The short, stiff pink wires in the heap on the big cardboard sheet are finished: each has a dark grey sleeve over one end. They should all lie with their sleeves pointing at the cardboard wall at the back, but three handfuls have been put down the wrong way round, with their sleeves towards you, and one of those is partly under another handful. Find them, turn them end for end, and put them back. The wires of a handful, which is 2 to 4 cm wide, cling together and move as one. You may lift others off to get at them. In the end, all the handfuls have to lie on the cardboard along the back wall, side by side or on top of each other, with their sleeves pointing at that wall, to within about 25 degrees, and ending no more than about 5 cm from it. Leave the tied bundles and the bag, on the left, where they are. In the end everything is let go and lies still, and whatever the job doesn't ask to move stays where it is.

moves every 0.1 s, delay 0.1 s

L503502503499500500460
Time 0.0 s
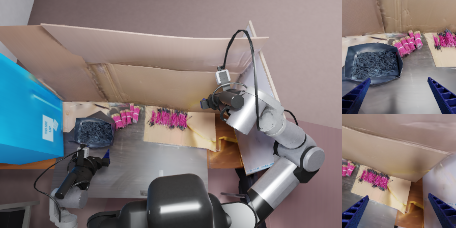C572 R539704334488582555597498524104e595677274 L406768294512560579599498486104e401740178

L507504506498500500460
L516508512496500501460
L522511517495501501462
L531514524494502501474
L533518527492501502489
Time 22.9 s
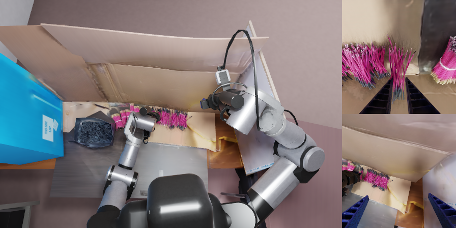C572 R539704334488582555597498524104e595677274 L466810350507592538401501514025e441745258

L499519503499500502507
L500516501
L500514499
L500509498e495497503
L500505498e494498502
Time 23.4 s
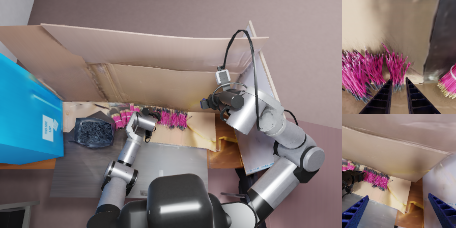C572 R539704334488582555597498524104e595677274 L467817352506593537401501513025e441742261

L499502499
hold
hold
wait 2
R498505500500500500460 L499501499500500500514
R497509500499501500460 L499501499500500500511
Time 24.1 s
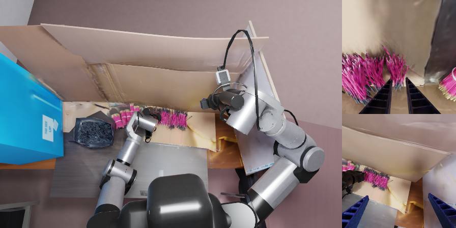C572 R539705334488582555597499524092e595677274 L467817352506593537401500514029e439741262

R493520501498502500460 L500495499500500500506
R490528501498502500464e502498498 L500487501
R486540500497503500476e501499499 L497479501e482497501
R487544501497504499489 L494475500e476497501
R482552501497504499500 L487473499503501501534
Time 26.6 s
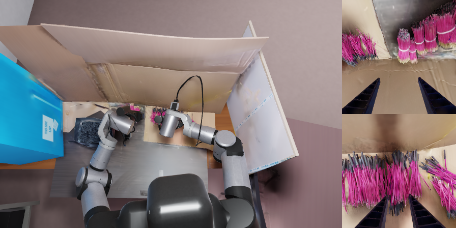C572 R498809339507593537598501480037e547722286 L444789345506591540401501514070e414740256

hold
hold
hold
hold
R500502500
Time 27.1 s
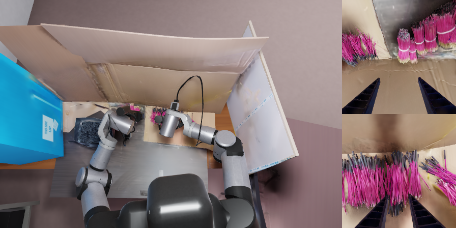C572 R498809339507593537598500480037e547722286 L444789345506591540401501514070e414740256

R500504501
R500504500
R501504500
R500504500500501499500
R500503500
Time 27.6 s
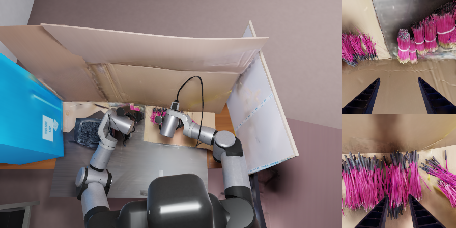C572 R499811339507593537598500480037e547723286 L444789345506591540401501514070e414740256

R499503500
R500503501
R499504500
R500505499
R500505499
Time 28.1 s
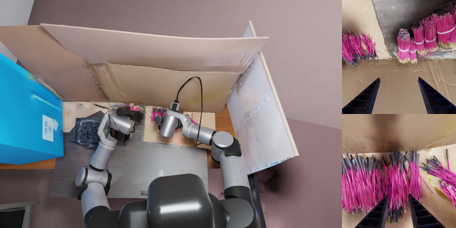C572 R499813340508593537598499479037e545724285 L444789345506591540401501514070e414740256

R499505500
R499505500
R500500500
R500500500
hold
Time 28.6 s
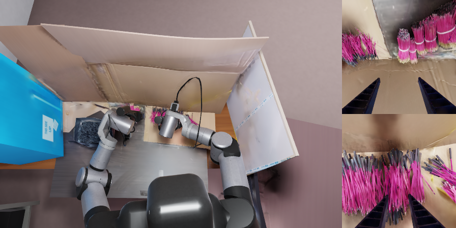C572 R498814340508593537598500479036e544724285 L444789345506591540401501514070e414740256

hold
R500500500500500500481
R500500500500500500481
R501500499500500500488
R502501498
R502501499
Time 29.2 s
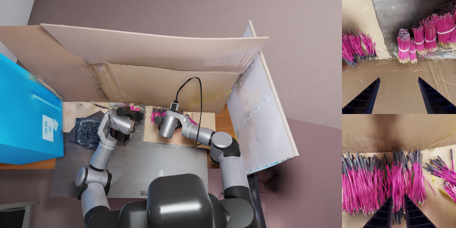C572 R498814340507592537598500480020e544724285 L444789345506591540401501514070e414740256

R502501499
R502501499
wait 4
R500500500500500500494
R500500500500500500494
R500500500500500500495
R500500500500500500505
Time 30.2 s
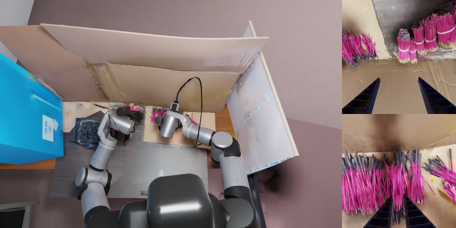C572 R498814340508592537598500480019e545724285 L444789345506591540401501514070e414740256

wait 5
R500495500499500500507
R500491499
R503487499
R503483500
R509487499500498502500
R512493497
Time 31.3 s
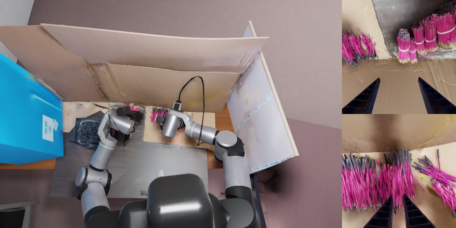C572 R502810338509593535598498480019e549723286 L444789345506591540401501514070e414740256

R512500497
R507504498
R501507500
R498509502
R495508503
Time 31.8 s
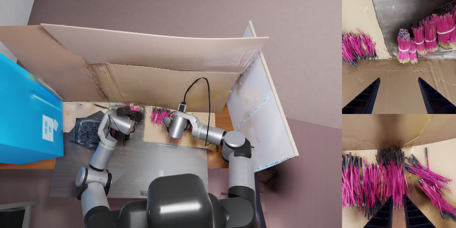C572 R508813336508593535598499480019e556723285 L444789345506591540401501514070e414740256

R496506502
R496502502
R496499503
R495498503
R495497503
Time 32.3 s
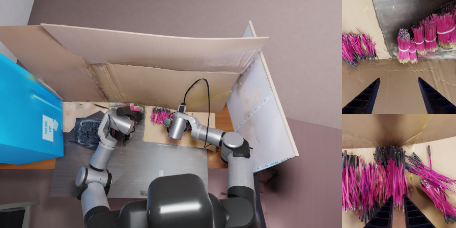C572 R508815336508593535598499480019e555724285 L444789345506591540401501514070e414740256

R496497503
R496497503
R496497503
R497498502
R498499501
hold
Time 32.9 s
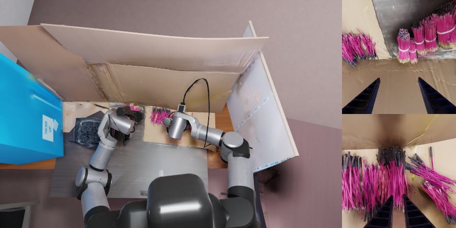C572 R507815337507593535598500481019e555724285 L444789345506591540401501514070e414740256

hold
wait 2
R499501500499500500514
R498502501499500500513
R498496500499500500508
R500490499498500500500
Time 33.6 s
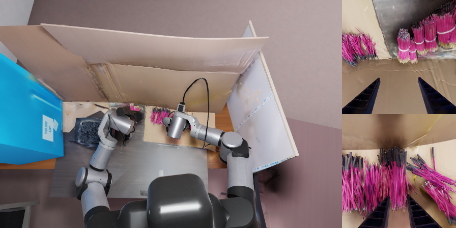C572 R507815337507593535598500481030e554724285 L444789345506591540401501514070e414740256

R496484499497500500500
R493481499496500501500
R486486498495500501506
R483493498495501501506
R480499496495501501500
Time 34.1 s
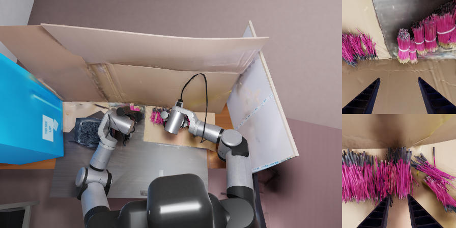C572 R501808336505596528598500481036e550721287 L444789345506591540401501514070e414740256

R482502497496501501500
R486505497497501500500
R490507498498500500500
R495505499
hold
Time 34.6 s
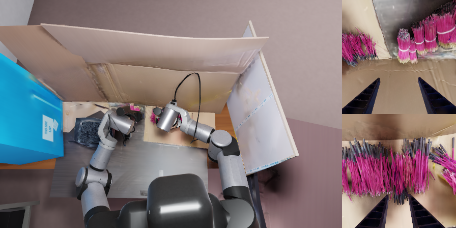C572 R494810335505597524598500481036e542721286 L444789345506591540401501514070e414740256

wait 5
R501501499
R501503498
R501504498
R502504498
R502504498
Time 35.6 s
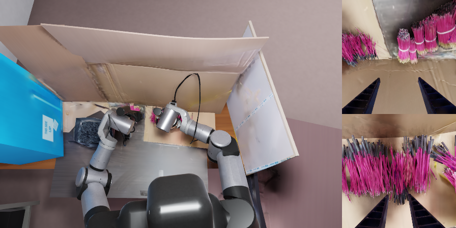C572 R494811335505597523598500481036e542721286 L444789345506591540401501514070e414740256

R502504498500499500500
R502504499
R502505500
R502505500
R501506500
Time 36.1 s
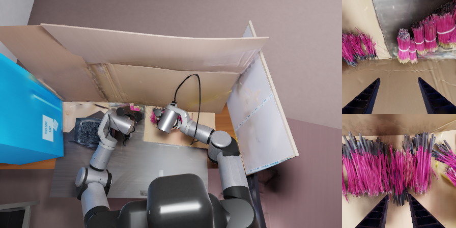C572 R495813334504597523598500481036e542722286 L444789345506591540401501514070e414740256

R501506500
R502506500
R502506500
R501505500
R501505499
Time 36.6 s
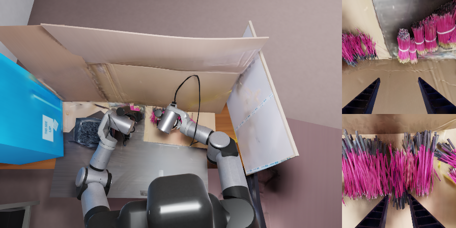C572 R494815334504597523598500482036e541723285 L444789345506591540401501514070e414740256

R502506500
R502506500
R500500500
R500500500
hold
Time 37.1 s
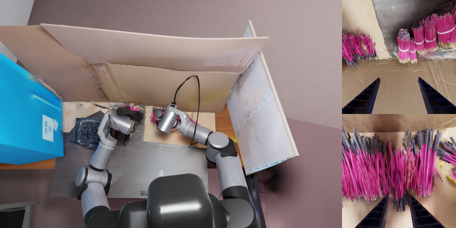C572 R494816334504597523598500481036e540724285 L444789345506591540401501514070e414740256

hold
R500500500500500500481
R500500500500500500481
R502500500500500500487
R502501500
hold
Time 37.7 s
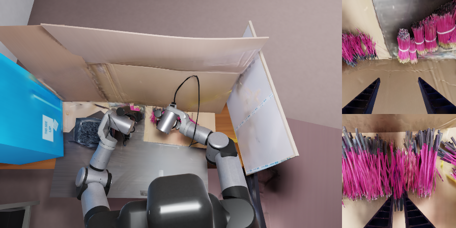C572 R494816334504597523598500482018e540724285 L444789345506591540401501514070e414740256

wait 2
R501501500500500500505
R501501500500500500505
R501502500
R500503500
R500503500
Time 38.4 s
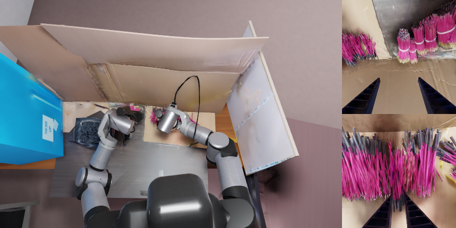C572 R495816334504597523598500482022e541724285 L444789345506591540401501514070e414740256

R500503500
R500502500500500500491
R500501500500500500491
R501501500500500499494
R502501500
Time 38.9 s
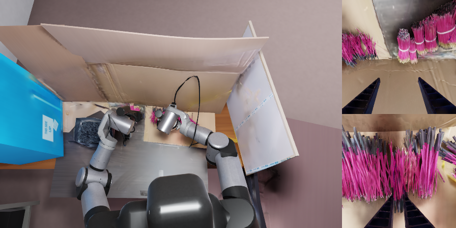C572 R494817334504597523598501482017e540724284 L444789345506591540401501514070e414740256

R502501500
R502501500
R502501500500500500507
R502501500
R502501500
R502501500
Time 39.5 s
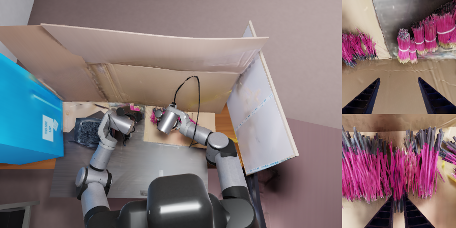C572 R494817334504597523598501482017e541724285 L444789345506591540401501514070e414740256

R502501500
R502500500
R502499500
R502492499
R501486498
R498478498500502500500
R494472497501503502500
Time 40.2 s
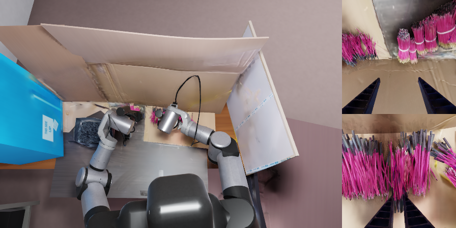C572 R496812333505597523598499480017e543723286 L444789345506591540401501514070e414740256

R494471498502517505500
R494473496503531508500
R494474497505542512500
R495476496506548514500
R495481497507550515500
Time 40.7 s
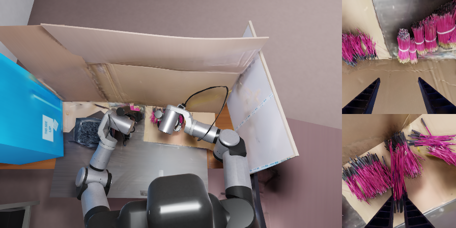C572 R495800332506596527566516427017e550722286 L444789345506591540401501514070e414740256

R494486497508549515500
R496493499507549516500
R496497500508549517500
R497499502508550518500
R496499503508549519500
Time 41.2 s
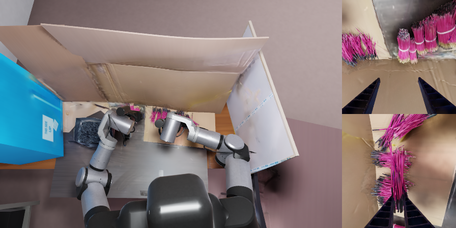C572 R495796333508593535472536411017e553730282 L444789345506591540401501514070e414740256

R497499507508549520500
R497499507507548521500
R499499509507548522500e491513490
R499500511507549522500e487512489
R500502512506544520500
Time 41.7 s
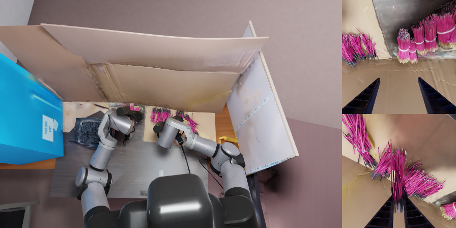C572 R495796338508590542404519478017e549739275 L444789345506591540401501514070e414740256

R500505511504540519500
R502508512502526512500
R501510511500513507500
R503511512500505503500
R502512512
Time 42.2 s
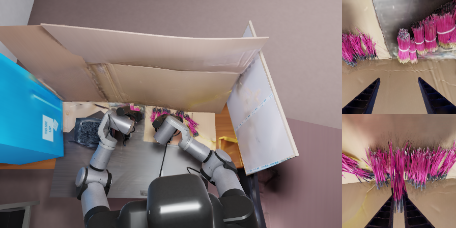C572 R496800344509590543402501518017e541743270 L444789345506591540401501514070e414740256

R502517512e489503495
R500521512e487503494
R500524506
R501524502
R499518501
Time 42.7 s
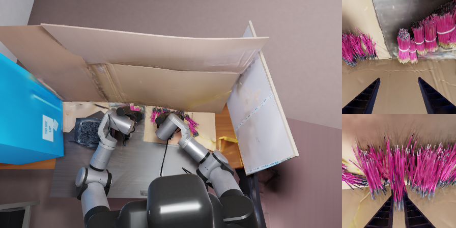C572 R498810350508590543402500518018e538744269 L444789345506591540401501514070e414740256

R499514501
R498507501
R497502500
R496498500
R497498500
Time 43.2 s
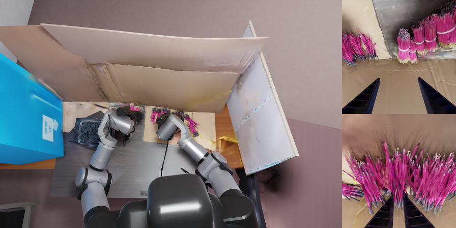C572 R498814350509590542402501519018e537744268 L444789345506591540401501514070e414740256

R497498500
R497498500
R497499500
R498499500
hold
hold
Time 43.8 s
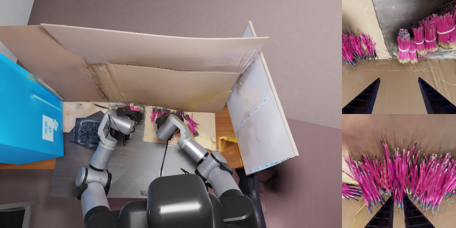C572 R498814350508590542402500518018e537744268 L444789345506591540401501514070e414740256

hold
R500500500500500501514
R500500500500500501511
R501496500499501501507
R501491500498501502500
R504486498497497502500
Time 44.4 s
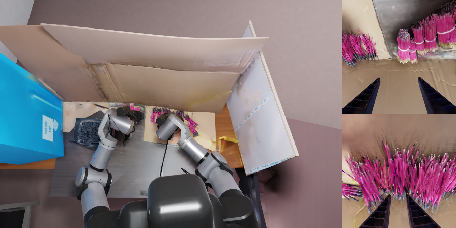C572 R497813349507591541402499519028e539744268 L444789345506591540401501514070e414740256

R509484494496494502500
R518490486495490501520
R524495480494486499520e533510492
R532499474493483498512
R533498473493481499500
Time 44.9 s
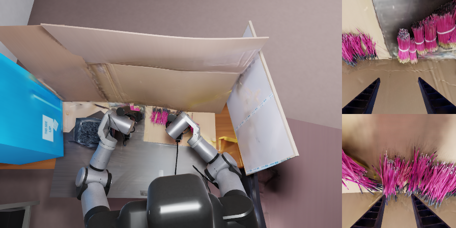C572 R505808342500594533400500500046e550746267 L444789345506591540401501514070e414740256

R536499472494480499500
R535498471495479499500
R533501473496481499500
R529503477496483499500
R521505483497488500500e527494491
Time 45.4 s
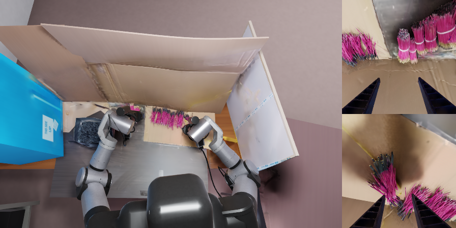C572 R522809328493597521407501464047e571747260 L444789345506591540401501514070e414740256

R515504489499492500500e520495494
R507503494500496500500
R501501498
hold
hold
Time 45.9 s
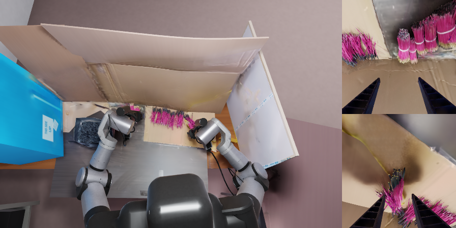C572 R527810324491598519411500455047e578746258 L444789345506591540401501514070e414740256

R500502499499500500495
R500504499499501500495
R500505500499501500493
R499505500
R500505500
R500505500
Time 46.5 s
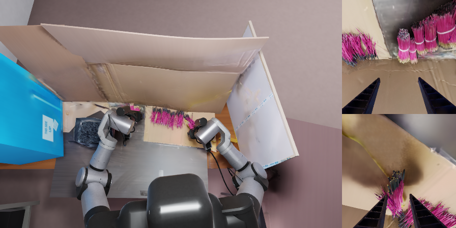C572 R527812324491598518410500456040e577746258 L444789345506591540401501514070e414740256

R501506500
R500506499
R500506499
R500506499
R501506499
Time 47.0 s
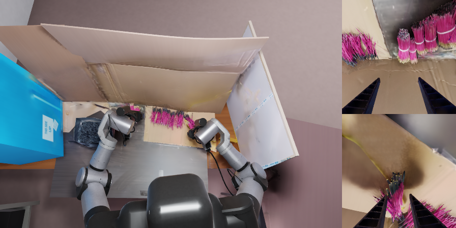C572 R527814325491598518410500456040e577747257 L444789345506591540401501514070e414740256

R501506499
R501506499
R500506499
R500506499
R500506499
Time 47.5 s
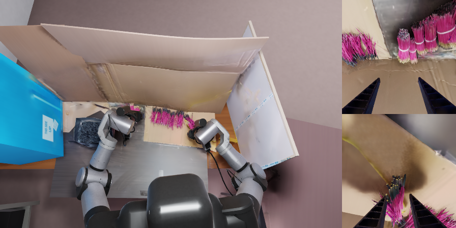C572 R527816325491598518410500456040e577747257 L444789345506591540401501514070e414740256

R501504499500500500495
R501502499500500500495
R501501499500500500492
R500500500500500500492
R500500500500500500492
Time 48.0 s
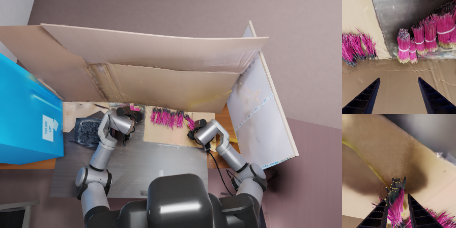C572 R527817324491598518410499456032e577747257 L444789345506591540401501514070e414740256

R500500500500500500492
R500500500500500500492
R500500500500500500492
R500500500500500500492
R500500500500501500492
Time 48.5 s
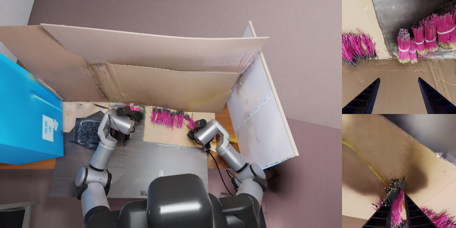C572 R527817324491598518410499456022e577747257 L444789345506591540401501514070e414740256

R500500500500501500495
R500493499500500500507
R500486498
R499477498501498499500
R497471498501496499500
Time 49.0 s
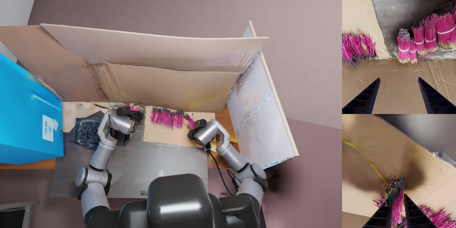C572 R527812323492598518411500455022e577746258 L444789345506591540401501514070e414740256

R490470500504484496500
R485472501507472493500
R478475501508461489500
R475477503509454485500
R471485506510452482500
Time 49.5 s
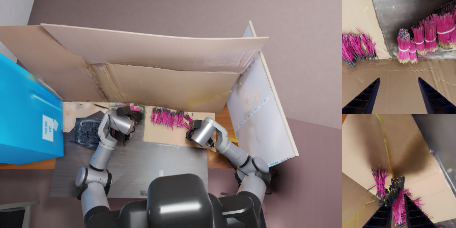C572 R520800323495597524441516421022e578741264 L444789345506591540401501514070e414740256

R469492507510453481500
R469498510509454479500
R468499512508455478500
R471500514507456477500
R473500516506456475500e465476524
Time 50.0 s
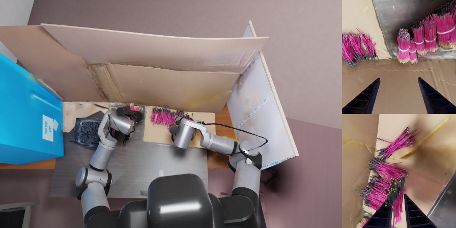C572 R505797328503592538531536412022e566731278 L444789345506591540401501514070e414740256

R478500517505456474500e464475521
R481500516503456474500
R489503515501461476500
R493504514500465479500
R500507514499479486500
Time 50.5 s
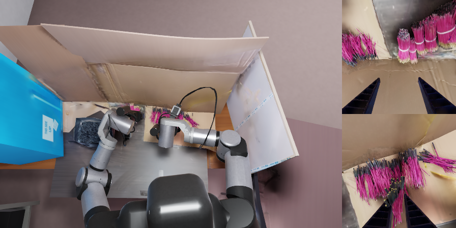C572 R494798335508587548594510467022e551721287 L444789345506591540401501514070e414740256

R503509512499490493500
R505511511500497497500
R504512510
R503517511
R504521511
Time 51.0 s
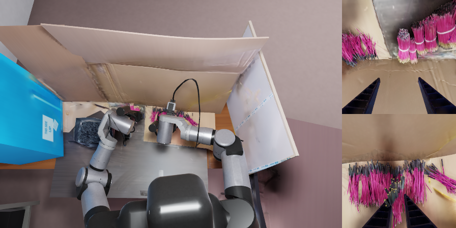C572 R495803342509587549598500481022e546721287 L444789345506591540401501514070e414740256

R505521507
R504520504
R503517502
R503514501
R502508500
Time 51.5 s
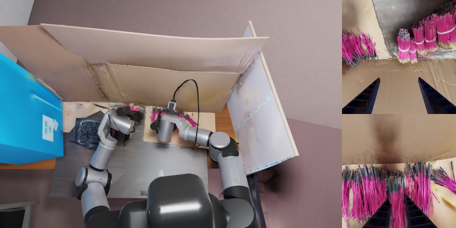C572 R496811345509587549598500481022e543724285 L444789345506591540401501514070e414740256

R502503499
hold
hold
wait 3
R502501503502500500500
R502502506504500499500
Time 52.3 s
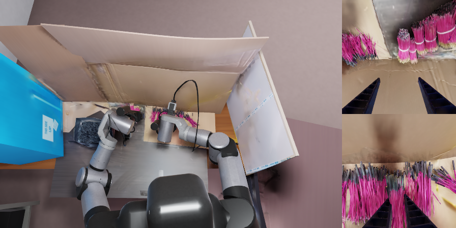C572 R496813345510586550598500481022e542725284 L444789345506591540401501514070e414740256

R502502507505500499500
R503502507505500499500
R502501505503500499514
R501501502501500499512
R500500501500500500508
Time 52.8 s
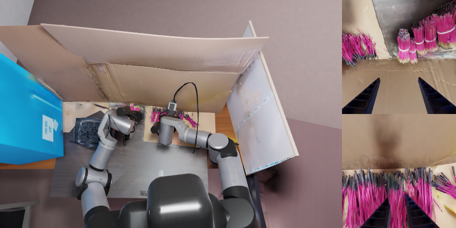C572 R497813347511583555598500481029e542726284 L444789345506591540401501514070e414740256

R500500500
hold
hold
R499489500
R499479499
